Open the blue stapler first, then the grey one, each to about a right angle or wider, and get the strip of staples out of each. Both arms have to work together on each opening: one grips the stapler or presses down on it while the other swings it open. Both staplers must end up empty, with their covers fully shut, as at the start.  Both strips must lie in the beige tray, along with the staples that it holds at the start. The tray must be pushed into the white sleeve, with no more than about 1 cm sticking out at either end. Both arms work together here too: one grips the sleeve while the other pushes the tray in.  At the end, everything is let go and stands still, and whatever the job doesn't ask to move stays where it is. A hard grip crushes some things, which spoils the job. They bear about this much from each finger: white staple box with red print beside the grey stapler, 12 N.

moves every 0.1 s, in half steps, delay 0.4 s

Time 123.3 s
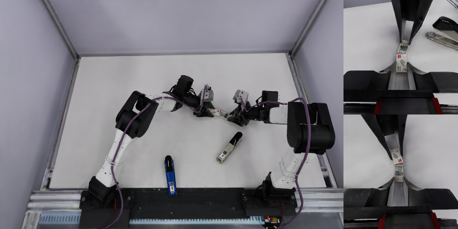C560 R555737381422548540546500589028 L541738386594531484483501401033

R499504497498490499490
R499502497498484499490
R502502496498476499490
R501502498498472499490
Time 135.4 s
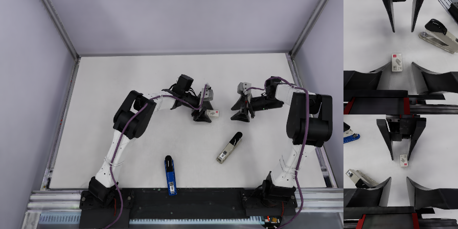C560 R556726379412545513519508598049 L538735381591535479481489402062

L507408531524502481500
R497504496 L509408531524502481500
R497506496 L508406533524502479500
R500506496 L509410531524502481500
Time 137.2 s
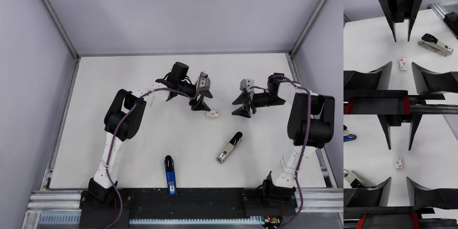C560 R557722382411542516518500598049 L536718386594530483481501402062

L498508499
hold
hold
hold
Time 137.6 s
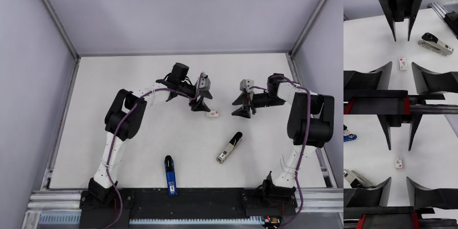C560 R557723382411542516518501598049 L536720386593531482481499402062

hold
hold
hold
hold
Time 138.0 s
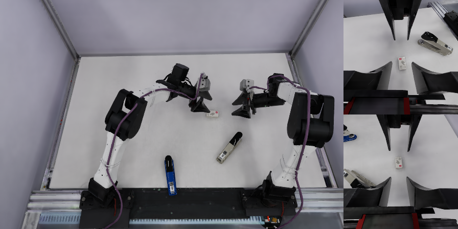C560 R557723382411542516518501598049 L535721386593531482481498402062

hold
hold
hold
hold
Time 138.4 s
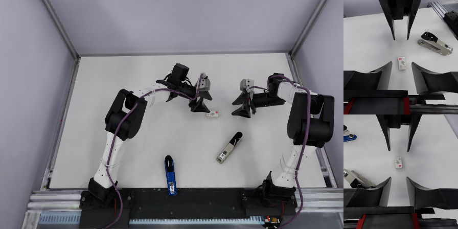C560 R557723382411542516518501598049 L535721386593531482481498402062

hold
hold
hold
hold
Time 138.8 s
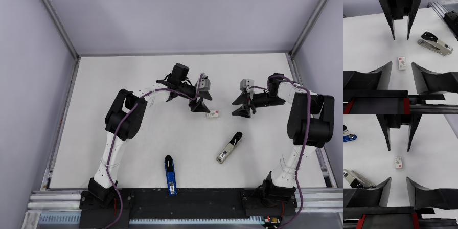C560 R557723382411542516518501598049 L535721386593532482481498402062

hold
hold
hold
hold
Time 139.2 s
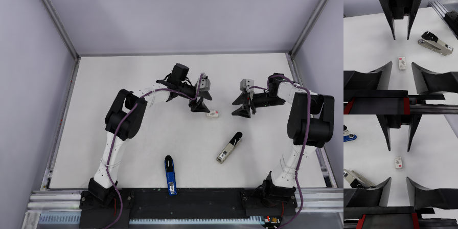C560 R557723382411542516518501598049 L535721386593532482482498402062

done
